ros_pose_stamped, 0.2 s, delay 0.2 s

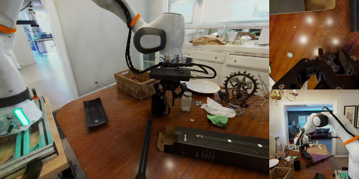R 538 -365 126, -1 -4 -100, -52 85 -3, 35. Camera 134 -689 454, 51 73 -46, 80 -59 -6
pose: {position: {x: 0.5383, y: -0.3653, z: 0.1258}, orientation: {x: 0.269, y: -0.963, z: 0.017, w: 0.008}}
gripper: {position: 0.0351}

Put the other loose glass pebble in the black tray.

pose: {position: {x: 0.5949, y: -0.3933, z: 0.1235}, orientation: {x: 0.277, y: -0.961, z: 0.000, w: 0.002}}
gripper: {position: 0.0344}
